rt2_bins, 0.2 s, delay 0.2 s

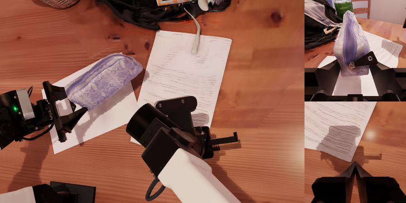R 178 -67 93, 14 9 -99, 19 -98 -6, 0. L 270 235 103, 46 -84 -30, -87 -49 2, 53. Camera 150 -250 744, 16 41 -90, 7 -91 -40

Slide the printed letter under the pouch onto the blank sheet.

0 122 129 111 133 113 178 255 136 159 133 130 128 155 220
